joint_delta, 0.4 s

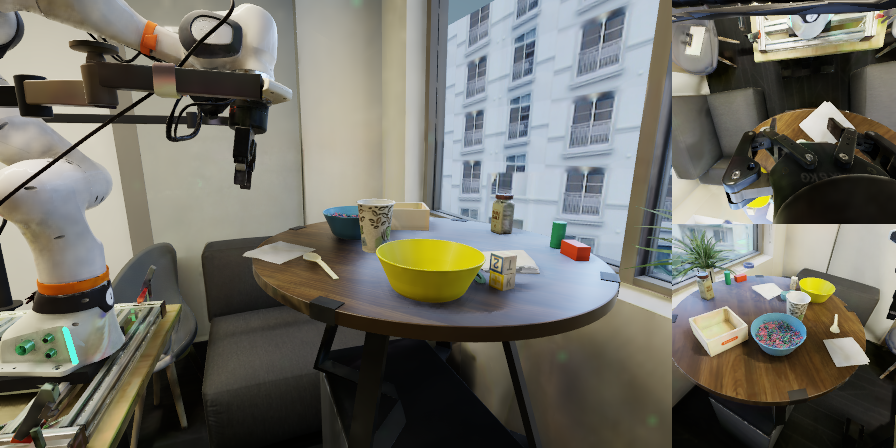R joints -2 -35 5 -142 -9 100 6, 333 -25 161, -13 -19 -97, 4 98 -20, 87. Camera 383 -758 243, 18 96 -22, 98 -19 -1

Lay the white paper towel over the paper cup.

R507480549465468524532456
